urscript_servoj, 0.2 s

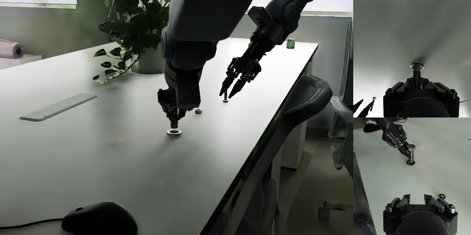R joints 42 28 -117 115 70 1 0, 398 -120 70, 35 61 -71, 86 -50 0, 33. L joints -18 -36 85 -102 110 -12 -4, 476 63 45, 35 -62 -71, 87 50 0, 19. Camera 101 953 355, 36 -88 -31, -92 -38 0
servoj([0.7281, 0.4943, -2.0438, 2.0104, 1.2150, 0.0141, -0.0027]) # right
rq_move(174) # right
servoj([-0.3176, -0.6254, 1.4883, -1.7838, 1.9226, -0.2127, -0.0691]) # left
rq_move(207) # left

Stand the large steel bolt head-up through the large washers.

rq_move(173) # right
servoj([-0.3118, -0.6307, 1.4919, -1.7769, 1.9274, -0.2096, -0.0672]) # left
rq_move(255) # left
